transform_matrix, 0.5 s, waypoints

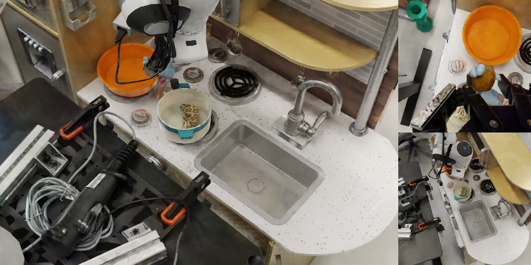R 541 195 164, -2 40 -91, 95 30 11, 46. Camera -21 -481 1035, 44 43 -79, 70 -71 0
matrix: -0.315 0.949 -0.021 0.541 0.866 0.297 0.403 0.195 0.389 0.109 -0.915 0.164; gripper: 0.046

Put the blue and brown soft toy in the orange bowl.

matrix: -0.352 0.933 -0.069 0.550 0.792 0.337 0.509 0.314 0.498 0.124 -0.858 0.131; gripper: 0.006
